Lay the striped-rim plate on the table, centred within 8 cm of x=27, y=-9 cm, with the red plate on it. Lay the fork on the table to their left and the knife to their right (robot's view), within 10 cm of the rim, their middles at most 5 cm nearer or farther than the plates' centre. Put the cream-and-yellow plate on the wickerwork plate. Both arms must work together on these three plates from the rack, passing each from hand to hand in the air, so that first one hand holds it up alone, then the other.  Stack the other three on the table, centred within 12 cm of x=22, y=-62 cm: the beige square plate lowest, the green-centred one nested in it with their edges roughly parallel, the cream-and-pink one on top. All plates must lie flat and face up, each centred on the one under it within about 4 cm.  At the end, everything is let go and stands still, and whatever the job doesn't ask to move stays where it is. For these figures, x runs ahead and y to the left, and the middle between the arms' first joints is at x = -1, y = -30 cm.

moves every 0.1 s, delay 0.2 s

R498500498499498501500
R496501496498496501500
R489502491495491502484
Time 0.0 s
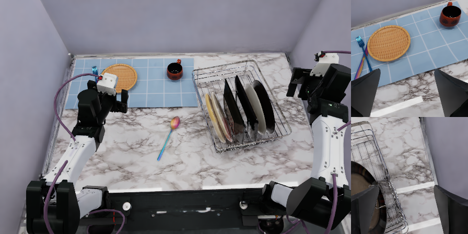C559 R613669385519543589598491483086 L442687389519523595597512478086

R483501487493486503484
R479499482491481504476
R478494480491479505486
R475494479491477505477
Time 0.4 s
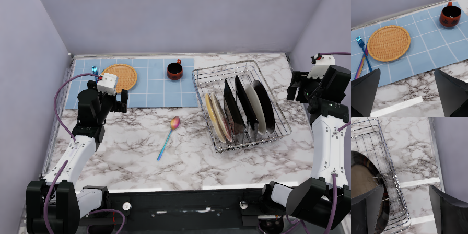C559 R610672383511549586599494491069 L442687389519523595597512478086

R472499477490475506485
R470503475489474507478
R469503474489474508486
R470502475490475508486
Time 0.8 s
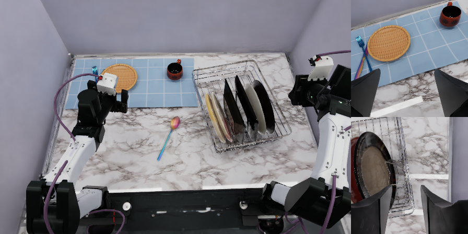C559 R604672377493557582600498510042 L442687389519523595597512478086

R471501476491477508494
R476499480493480507500
R479498482495483506500
R483496485497486506500
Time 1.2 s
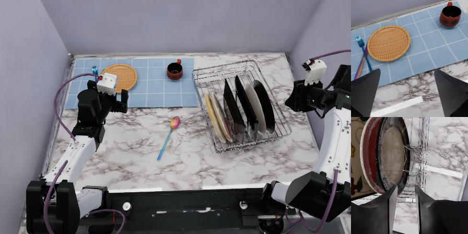C559 R598674371474565572595506529026 L442687389519523595597512478086

R485496486498488505500
R486494488498489505500
R487494490498490505500
R488493491499490505500
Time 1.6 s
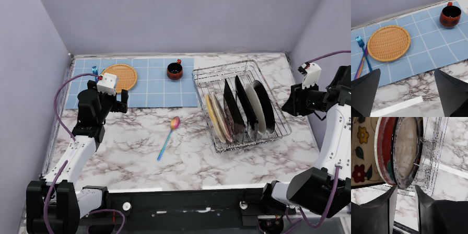C559 R594675367464568564591511539026 L442687389519523595597512478086

R488494491499490505500
R489493493500492505500
R492492495501495504500
R493492497501496504500
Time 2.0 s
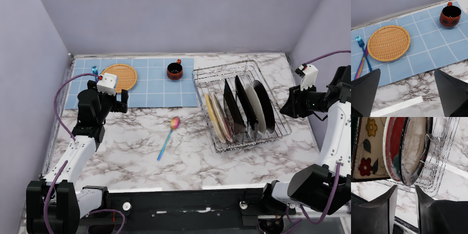C559 R592676365459569560588514545026 L442687389519523595597512478086

R495491498502497504500
R495491499502498504500
R495491500502498504500
R496492500502498503500
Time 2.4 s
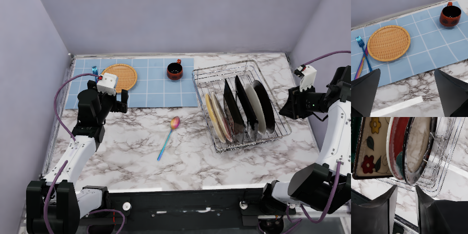C559 R591676363456569557587516547026 L442687389519523595597512478086

R497495500
R498498499
hold
hold
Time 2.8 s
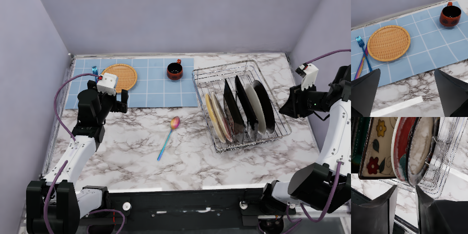C559 R590674364453567558586517549026 L442687389519523595597512478086

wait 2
R498510503499501498500
R495519505498501497500
R490533509495501495500
R487543511493501493500
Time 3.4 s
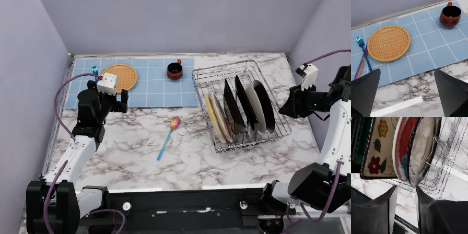C559 R590674363453567558585518549026 L442687389519523595597512478086

R492536511495503493500
R496536515496504492500
R497537518495505492500
R496535516495505493500
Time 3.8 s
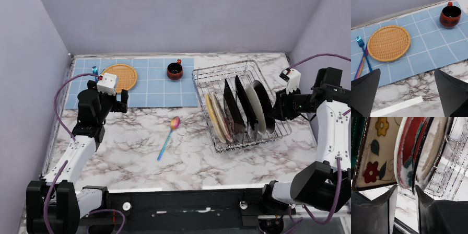C559 R584684366452571551583519552026 L442687389519523595597512478086

R497532515495504494500
R502522509497505495494
R504515506498505496494
R504510503498504496500
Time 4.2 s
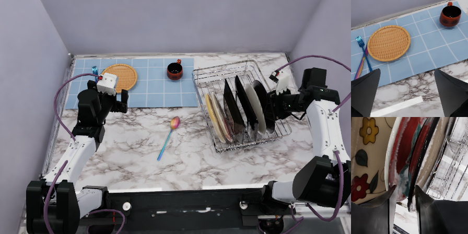C559 R581692370455575549584517551026 L442687389519523595597512478086

R503509502498504497500
R503509500498503497500
R503509500498503497500
R503508500498503498491
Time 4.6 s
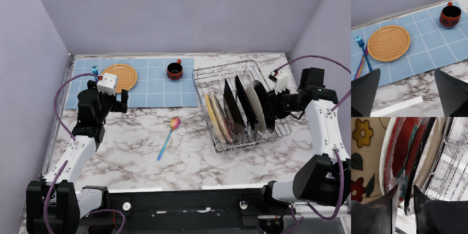C559 R582693370457575549585516550021 L442687389519523595597512478086

R502506500499502499491
R501503500500501499494
hold
hold
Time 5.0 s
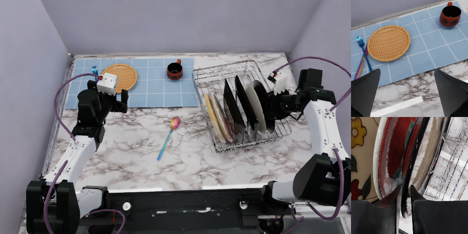C559 R582695371459577549587515547012 L442687389519523595597512478086

hold
R499498500500500500488
R499499500500500500488
R500498500500500500492
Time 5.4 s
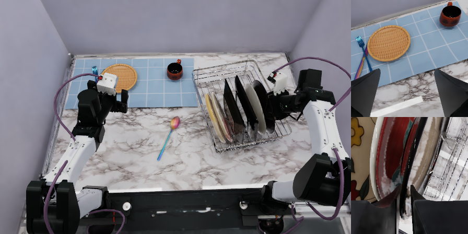C559 R583696371460577549587515547012 L442687389519523595597512478086

R500499500500500500492
R500499500500500500492
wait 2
R499495500500500502492
R499491500500500504492
R497479499501499507492
R494466499502499510492
R491452498506498512492
R487442496510498513492
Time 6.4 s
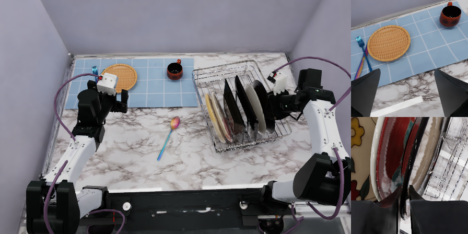C559 R582696371460577549587515547009 L442687389519523595597512478086

R486446498511497512492
R488439501515496510492 L501498499498500498500
R491431503518495509492 L503497498497500496500
R493435505519495508492 L503496498496500496500
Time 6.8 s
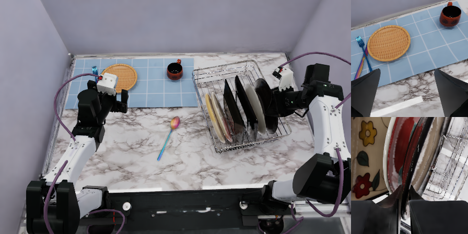C559 R582688369456576547586521546008 L442687389519524595597512478086

R495434509523494503493 L506488496494500492493
R497439512525492498493 L509480495491501488493
R494437514529489491493 L513473492488501484489
R491434518534486486493 L516472488485502481494
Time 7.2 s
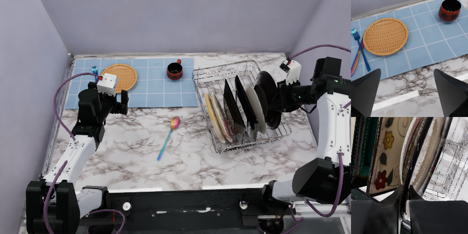C559 R581677368451571551585524547008 L442689388519530594597507478082

R486434520538484482493 L518476483482502479490
R481435520539483481493 L519480480479503478493
R477439518539483481493 L519482478478503478489
R476441519540484480493 L519482477477502477493
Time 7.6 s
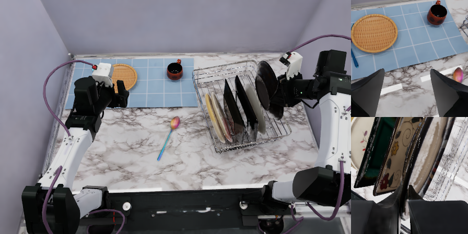C559 R579667370453568557582509557008 L446681387524537590597489478071

R473445518540484480493 L520484477476502477490
R470448518541484480493 L520486476475502478494
R467455517540484481493 L520485476476502478490
R464461516538484481493 L520483475476502478494
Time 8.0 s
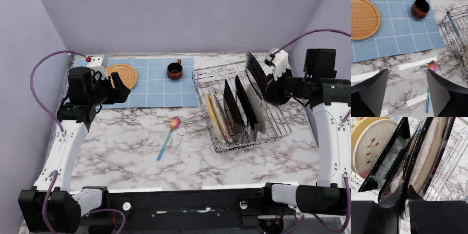C559 R569660370453563562570484569008 L450674382533547582593467482059

R461464517537484482493 L521481474476502478491
R461463518538484483493 L521479474476502478494
R460466518537486486493 L522478474476502478494
R458468517536486488493 L521478473476502478500
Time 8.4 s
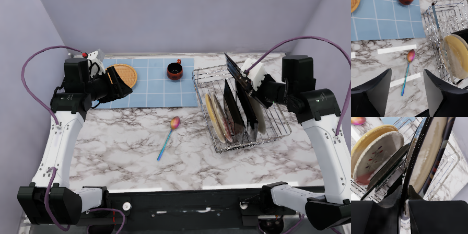C559 R557660369452559564550459576008 L455669377542555572584447491049

R467467517531490493493 L517483478481502482500
R467469517530491495493 L516482478481502483500
R464473516529492496493 L516481478481502483500
R468472516527493497493 L514480481484502485500
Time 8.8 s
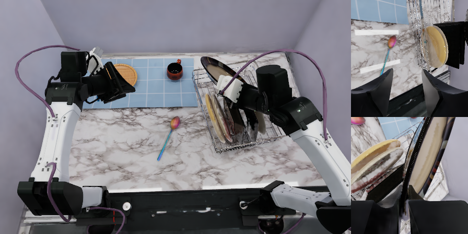C559 R544662368450556566530440574008 L459663373552560561574433502046

R463473513527492498493 L514480481485502485500
R462471515528493498493 L514480480484502485500
R463472519528495499493 L514481482485502486500
R460474518528495499493 L512483485488502488500
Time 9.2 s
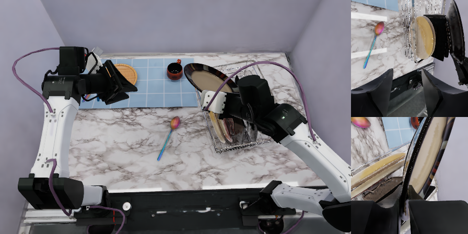C559 R535667366448556565514431571008 L462659369559561553566426512046

R458476517528494499493 L510486486490502489500
R460473517529495500493 L509487488492502491500
R462468518529496502493 L507488491494502493500
R467462520529498505493 L505489493496502494500
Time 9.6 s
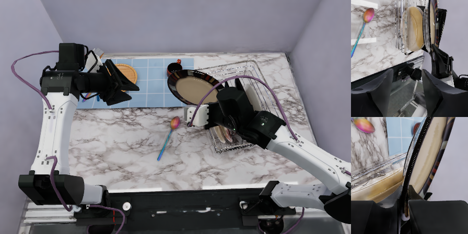C559 R524675365447556563497424565008 L465656366564561547559422520046

R472457521528500507493 L504491494498502495500
R476455520526501508493 L504492494498502496500
R479455519524502509493 L504492495499502496500
R482455518522502510493 L503492495499502496500
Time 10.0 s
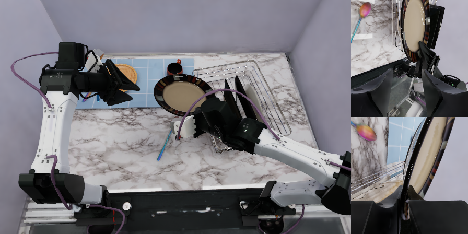C559 R515680364446555564485419557008 L465655365565561545557421523046

R485456518520502510493 L503493496500502497500
R486457517519503510493 L502495497
R487458516519503510493 L501498499
R486458515519502511493
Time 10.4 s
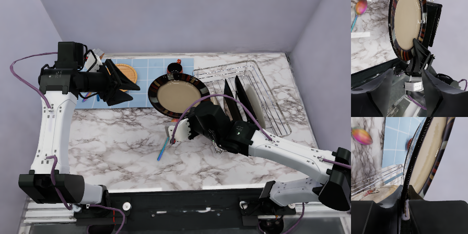C559 R511681364445553565481416552008 L466654364567559544556420523046

R486459515518502511493
R489457516517503512493
R491455516516504512493
R493454516516504513493
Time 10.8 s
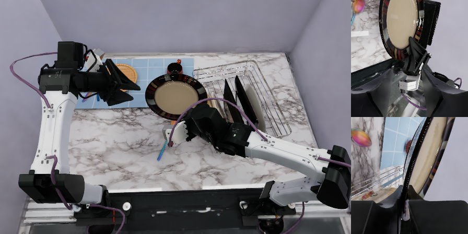C559 R509682364445552566478415549008 L466653364568559543555420523046

R494454515515504513493
R494454515515504513493
R494454515515504513493
R493456514514503513493
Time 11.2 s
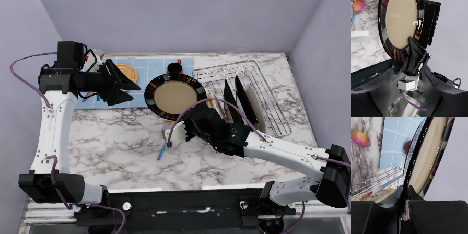C559 R508682364445551566478415548008 L466653364568559543555420523046

R493459512512503513493
R492463509510501512493
R493468507508501511493
R493472505506500510493
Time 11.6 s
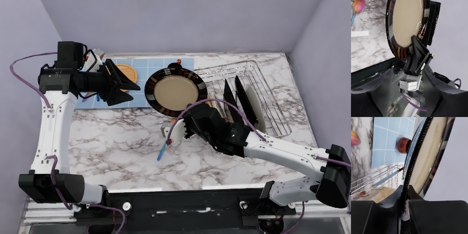C559 R508678366446546571480412542008 L466653364568559543555420523046

R494476503505500509493
R495480502503499507493
R497485501502499505493
R499492500501499503493
